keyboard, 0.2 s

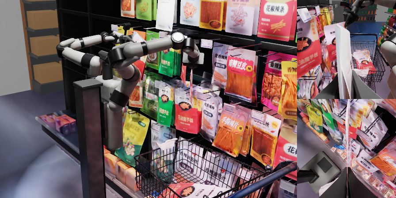R 226 446 1696, 6 72 69, 99 5 -14, 1. L -82 393 2075, 62 6 -78, -78 0 -62, 14. Base. Camera 1768, 0 34 94, 100 0 0

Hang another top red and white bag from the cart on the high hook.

R> a13 r23 w42 k1 q6 j1 x1 L> x14
